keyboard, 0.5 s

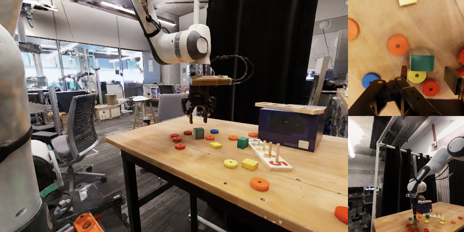R 92 160 664, -1 100 0, -98 -1 -20, 52. Camera 231, -1 20 98, 100 3 0

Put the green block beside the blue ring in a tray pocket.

> f13 s1
